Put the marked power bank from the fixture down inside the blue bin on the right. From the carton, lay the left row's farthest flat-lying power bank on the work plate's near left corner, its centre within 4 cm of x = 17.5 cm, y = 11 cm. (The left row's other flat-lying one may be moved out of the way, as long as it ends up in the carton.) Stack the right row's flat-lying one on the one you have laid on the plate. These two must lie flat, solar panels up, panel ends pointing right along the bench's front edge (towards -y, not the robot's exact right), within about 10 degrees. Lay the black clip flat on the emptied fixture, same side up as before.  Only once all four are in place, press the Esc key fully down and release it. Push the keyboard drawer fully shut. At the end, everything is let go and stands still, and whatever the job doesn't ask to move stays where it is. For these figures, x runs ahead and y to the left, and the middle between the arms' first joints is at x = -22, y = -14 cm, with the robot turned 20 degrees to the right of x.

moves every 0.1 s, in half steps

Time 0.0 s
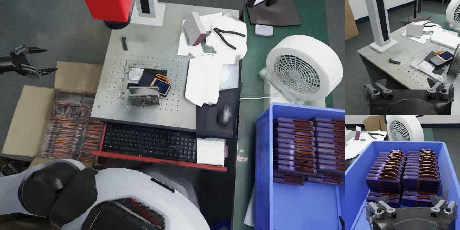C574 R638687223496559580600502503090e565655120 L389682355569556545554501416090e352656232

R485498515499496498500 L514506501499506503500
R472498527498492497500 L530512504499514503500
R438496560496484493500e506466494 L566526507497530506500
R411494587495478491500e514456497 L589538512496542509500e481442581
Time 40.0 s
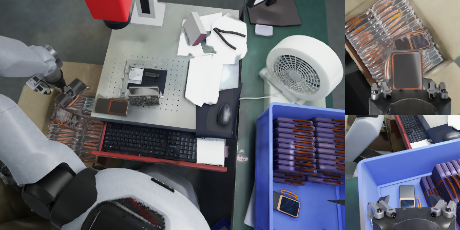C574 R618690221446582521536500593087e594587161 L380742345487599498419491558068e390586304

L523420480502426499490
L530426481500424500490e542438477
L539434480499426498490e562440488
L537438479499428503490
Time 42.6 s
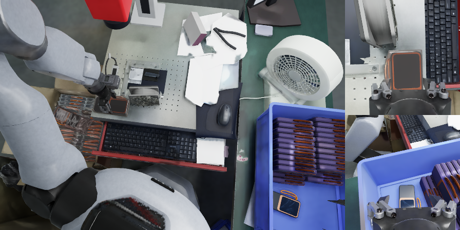C574 R618690221446582521536500593087e594587161 L434730326507599490486491401068e428567304

hold
hold
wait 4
L499500498498500501516
L499500498498500501516
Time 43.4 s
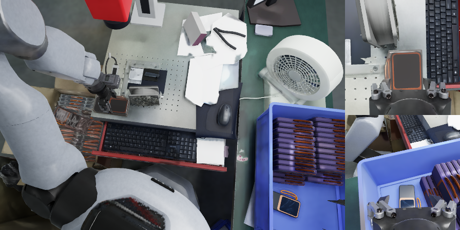C574 R618690221446582521536500593087e594587161 L434730326507599490487491401074e428567304

L500500500500500500514
L499500498500500500505
hold
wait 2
L498482497
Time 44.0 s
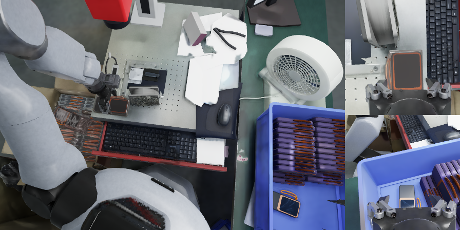C574 R618690221446582521536500593087e594587161 L434729326507599490487491401083e428566302

L498466497
L487450482510496494487
L472440463518492487487
L455466436524488482469
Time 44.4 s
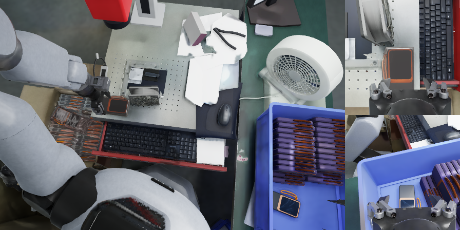C574 R618690221446582521536500593087e594587161 L430720322513599501489502401068e421559292

L445496430532484480476e402484436
L448518415528480477464e394512466
L457524423527480475476
L478554448521484481471
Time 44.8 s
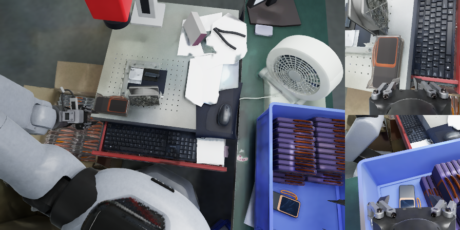C574 R618690221446582521536500593087e594587161 L420723311527593526501527404027e401563286

L499580473515486487482
L518588492509492491484
L525588507504494495492
L525566516505498497490
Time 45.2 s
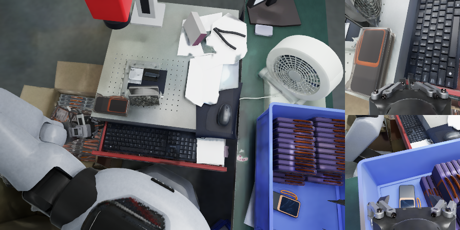C574 R618690221446582521536500593087e594587161 L424740309530589534508533406003e380586295

L517546514504498495494
L508522509
L500506504
L498500505
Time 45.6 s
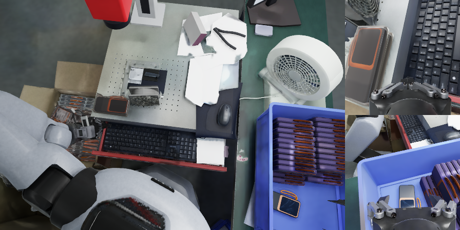C574 R618690221446582521536500593087e594587161 L425745310532588535509534407000e375594296

hold
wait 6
L502504499498502501500
L503510498
L502512499498500501500
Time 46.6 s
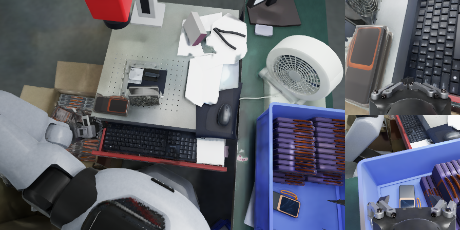C574 R618690221446582521536500593087e594587161 L426746310531588534508534406000e375595296

L502508499
L503506501497500499500
L502510499
L503510501497502499500
